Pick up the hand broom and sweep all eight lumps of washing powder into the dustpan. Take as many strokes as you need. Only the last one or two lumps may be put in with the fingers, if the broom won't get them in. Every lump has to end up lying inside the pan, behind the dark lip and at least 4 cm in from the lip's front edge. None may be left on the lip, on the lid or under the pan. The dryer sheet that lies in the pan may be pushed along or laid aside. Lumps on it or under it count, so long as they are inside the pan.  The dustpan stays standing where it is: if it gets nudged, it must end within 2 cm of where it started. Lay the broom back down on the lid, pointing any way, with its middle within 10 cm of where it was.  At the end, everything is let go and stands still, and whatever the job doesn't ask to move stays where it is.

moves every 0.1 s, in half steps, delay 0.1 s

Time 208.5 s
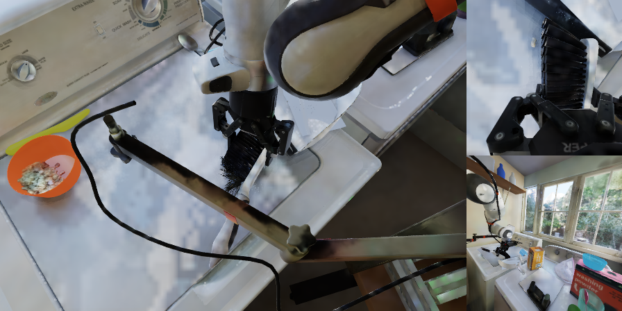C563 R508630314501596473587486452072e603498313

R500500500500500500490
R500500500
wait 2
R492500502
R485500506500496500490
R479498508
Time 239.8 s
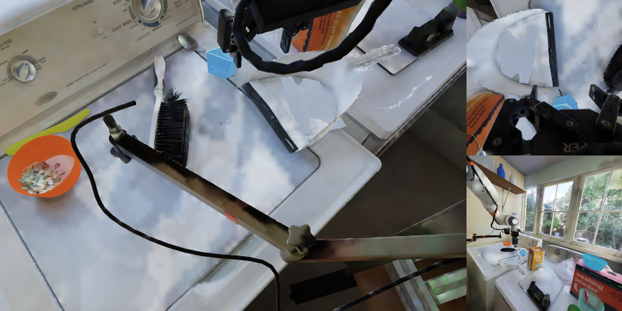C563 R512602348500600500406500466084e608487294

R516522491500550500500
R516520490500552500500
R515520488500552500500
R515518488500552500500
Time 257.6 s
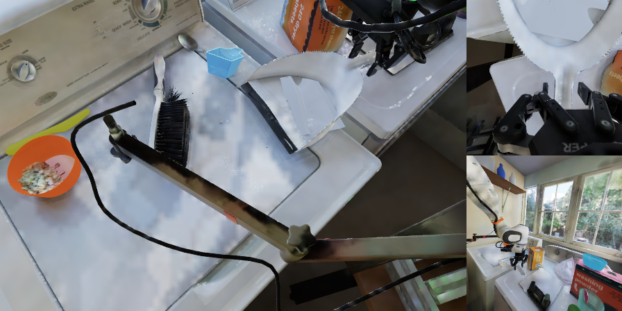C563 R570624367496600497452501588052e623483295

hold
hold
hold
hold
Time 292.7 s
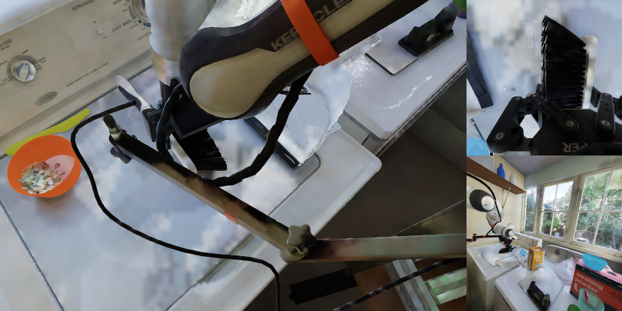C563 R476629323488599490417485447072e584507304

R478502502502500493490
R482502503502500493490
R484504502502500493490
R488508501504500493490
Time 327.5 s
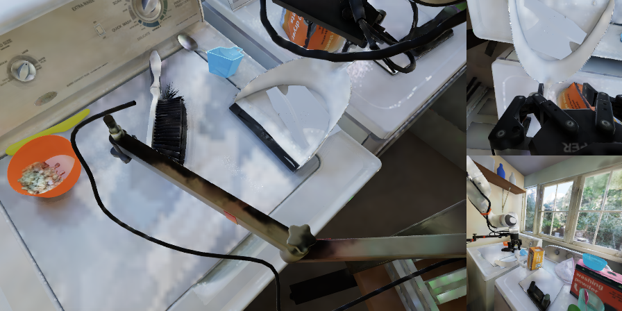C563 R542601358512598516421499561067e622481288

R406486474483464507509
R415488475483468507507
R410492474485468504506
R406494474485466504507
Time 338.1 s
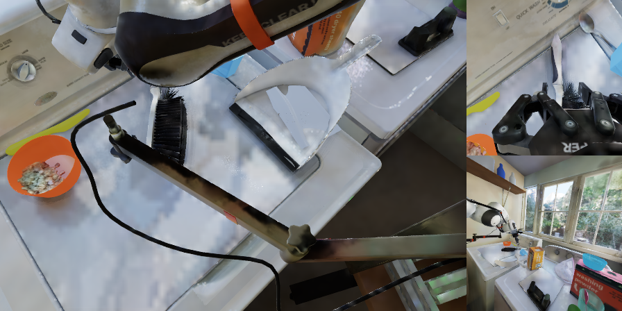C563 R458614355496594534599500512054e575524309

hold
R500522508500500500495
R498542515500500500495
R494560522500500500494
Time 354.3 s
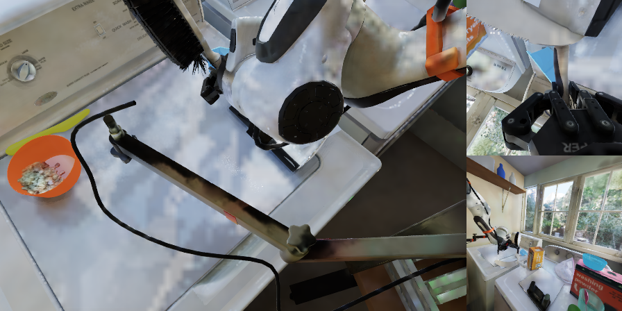C563 R492614359470559575431540440023e586498276

R498510499
R498510499
R499510498
R499510498
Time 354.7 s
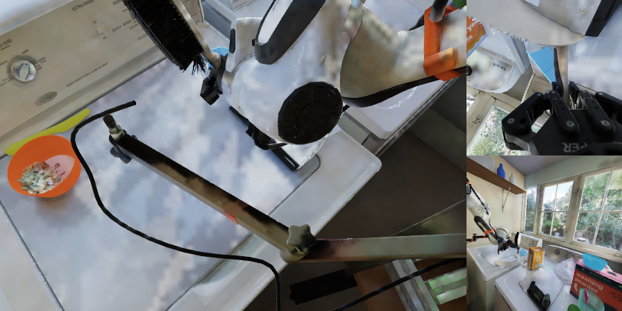C563 R492614359470558575431541440023e586498276

R499510498
R499510498
R500500500
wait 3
R497500497
R492500492
R487500489
R484500488498500501490
R484498486495502505490
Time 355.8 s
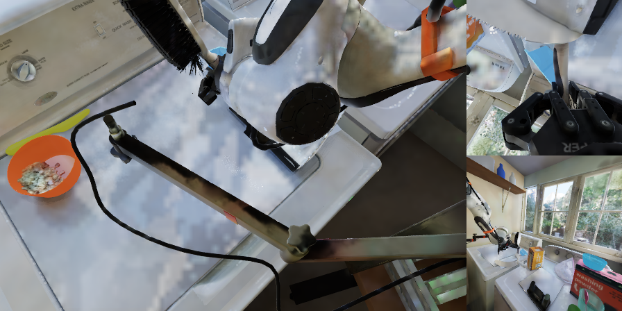C563 R491614358469558575431540440023e585499276

R484498486492502508490
R484496486489502511490
R483496484487502512490
R483496484487502512490
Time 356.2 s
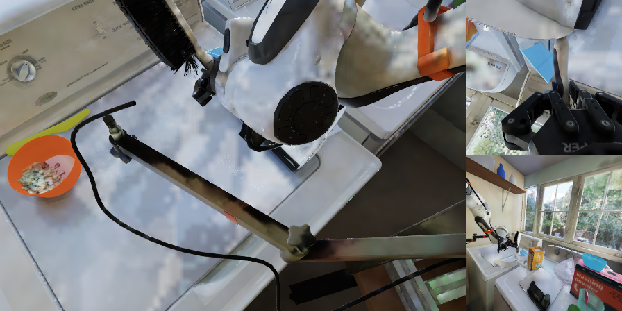C563 R488614357467559573429536439023e585499276

R485496481487502512490
R487498483488500509490
R488498480489500511490
R488496480489500511490
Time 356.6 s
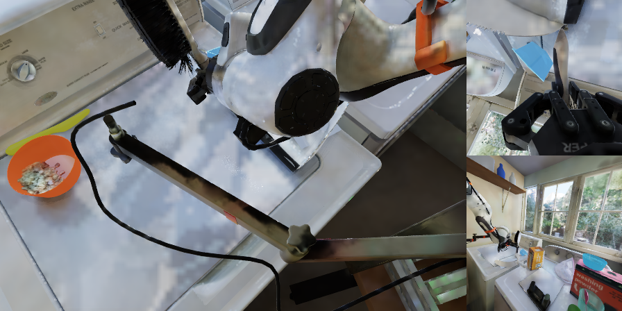C563 R486613356464561571427529438024e585499277

R491498482490500509490
R495498483493500506490
R498500486495498503490
R501500487
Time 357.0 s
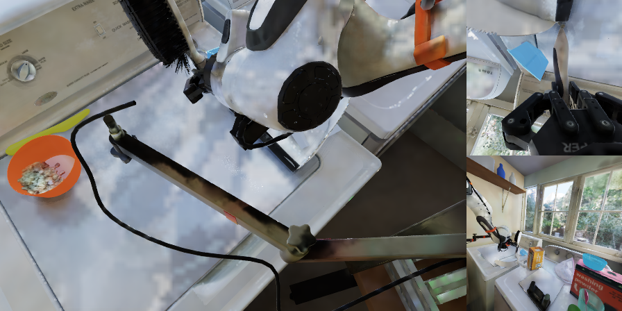C563 R484613355462562569426524437024e585499278

R501500487
R503500489
R503500489
R503500489
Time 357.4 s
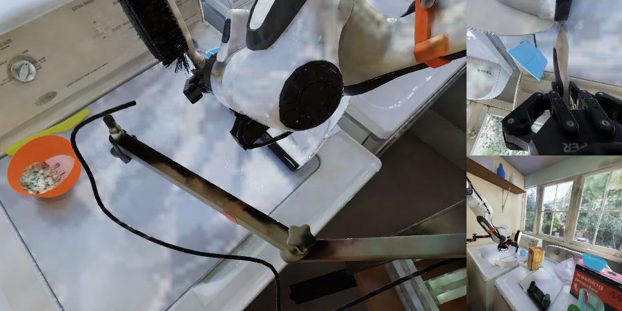C563 R484613355461562568426523437024e585499278

R503500489
R504500491
R504500493
R505500495
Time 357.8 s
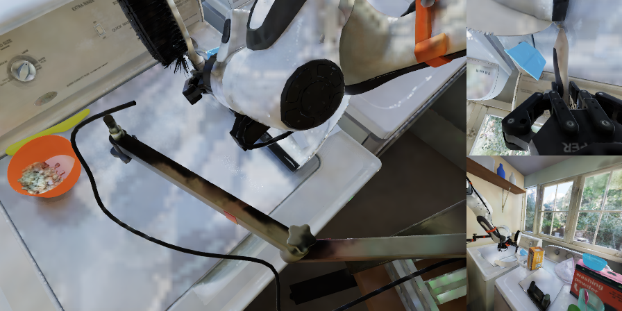C563 R484613354460562568426522436024e585499278

R507502496
R507502496
R505494497
R506486498
R508482500
R510476506
R516476514
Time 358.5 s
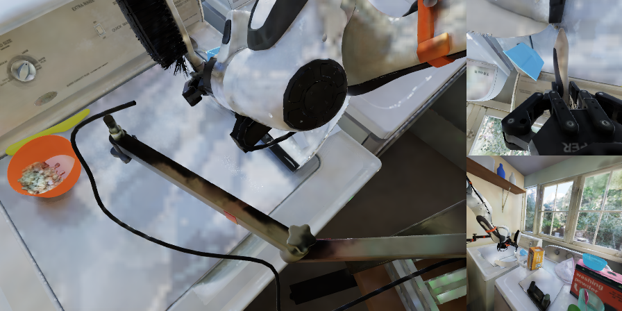C563 R484612353460563567427521435024e586498278

R522476519
R523478523
R523478525
R521476525
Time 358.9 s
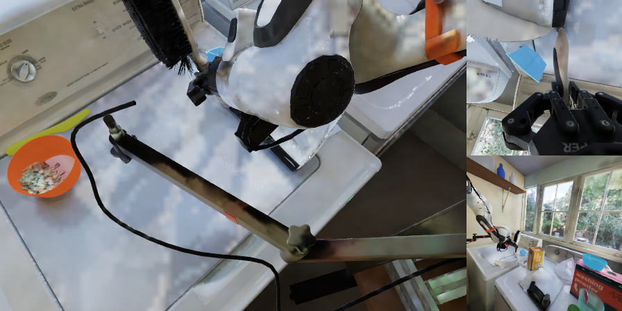C563 R486613353460564566426521436024e587497278

R521476525
R519476524
R514476523
R510476520
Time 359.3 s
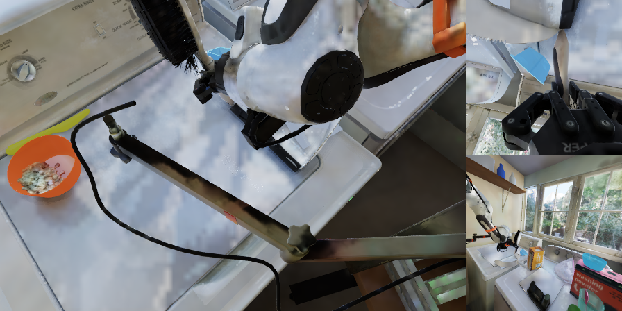C563 R488613354461564566427521435024e588496279

R505476519
R503476518
R503476518
R503476518
R502476516
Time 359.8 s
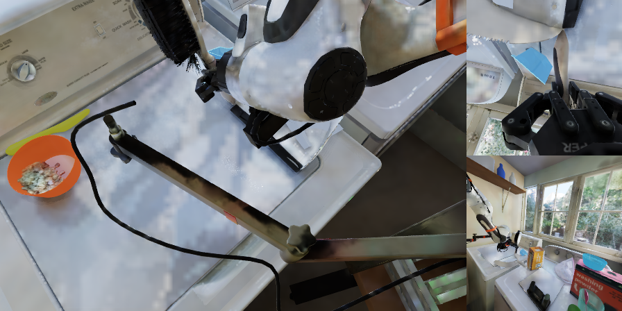C563 R489612355461564566426521436024e589496279

R501482510
R501490504
hold
hold
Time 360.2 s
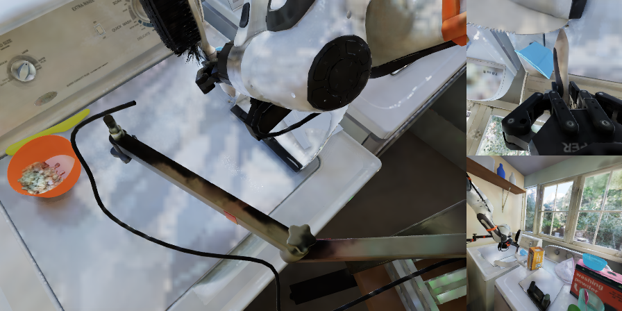C563 R489610357460563567426521436024e590495280

hold
hold
R501500504
R499500504
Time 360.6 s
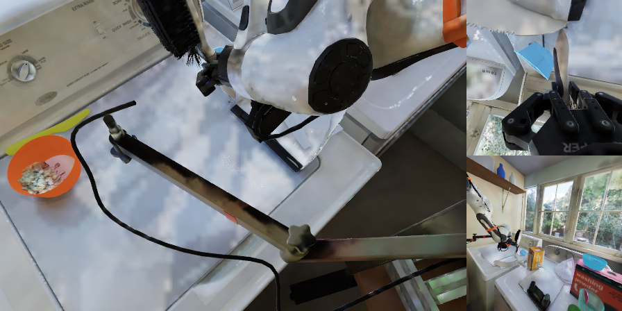C563 R489610356460563567427522436024e590495279

R499500504
hold
hold
hold
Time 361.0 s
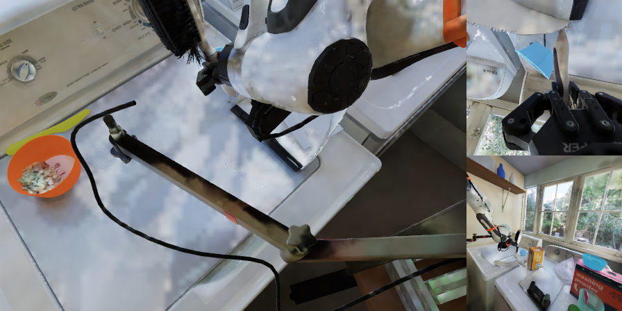C563 R489610356460563567427522436024e590495279

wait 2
R498506499
R499512498
R499518498
R499522498
R497522497
R492520494
R487514491
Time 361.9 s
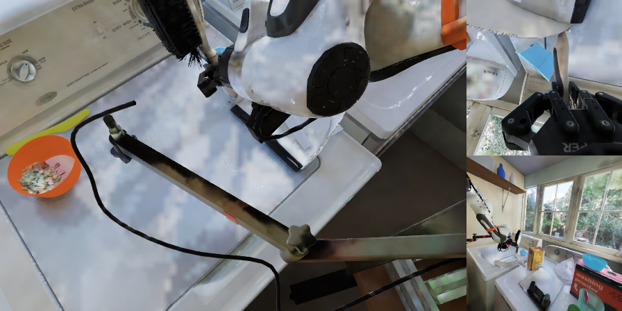C563 R490611356461563567427523436023e589496279

R484512488
R480508487
R478508487
R476506488497504505490
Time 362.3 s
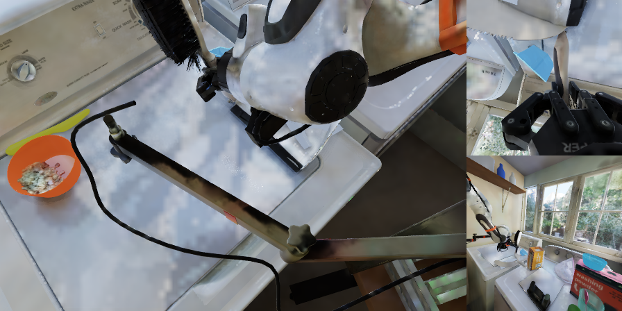C563 R489612354461563567428524435023e589496278

R474506488497504505490
R477506492
R475508492
R475508492
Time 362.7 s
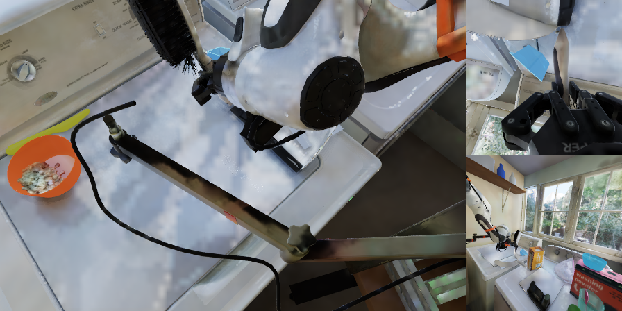C563 R487611352460563567427522436023e589496278

R478508496
R481508497
R484508500
R486508502
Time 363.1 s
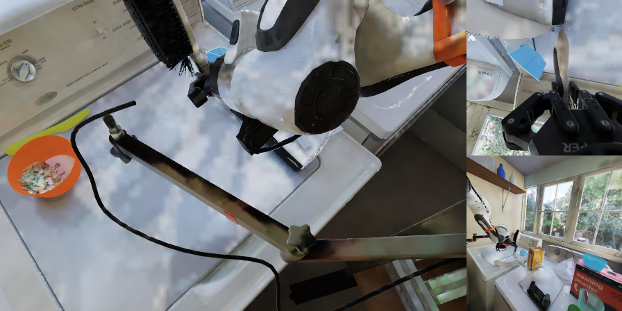C563 R486611351460563567426521436023e588496277

R486508504
R486508504
R488508503
R492508502
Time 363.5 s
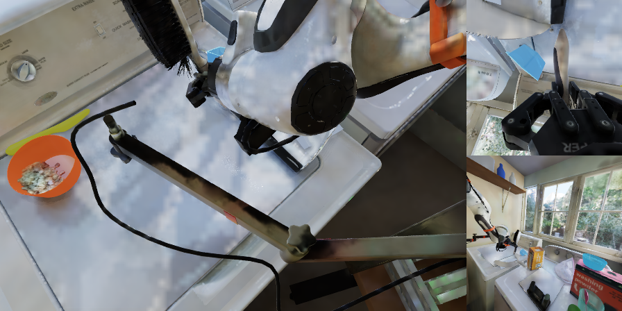C563 R485612351460563567426521436023e588497277

R497504503
hold
hold
hold
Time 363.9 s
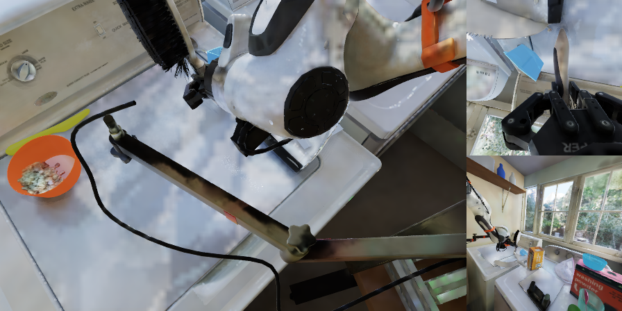C563 R484612351460562567426522436023e587498277

hold
hold
hold
hold
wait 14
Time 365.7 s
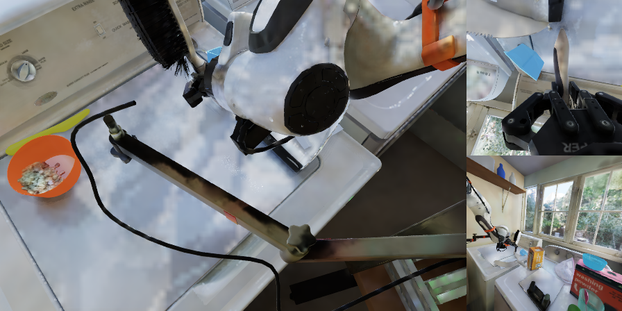C563 R484612352460563567426521436024e587497277

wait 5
R498492501
R496484501
R497478503
R497476503502500499490
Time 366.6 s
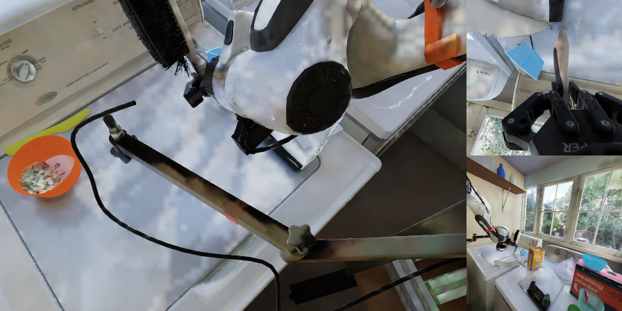C563 R484611351460563567426522436024e587497278

R507480511
R515488517
R525496524
R531498529
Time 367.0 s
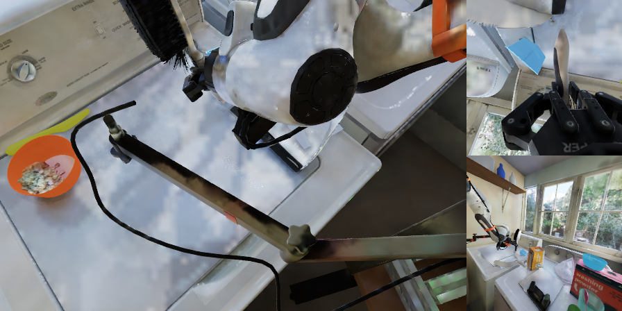C563 R484608352460562567427522436024e589496278

R523500523
R520498520
R517498516
R514498515
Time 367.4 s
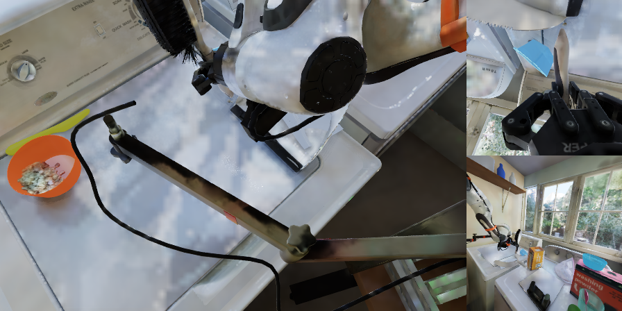C563 R488609356461563567427523436024e590495279

R512498513
R509502512
R509506510
R506512507
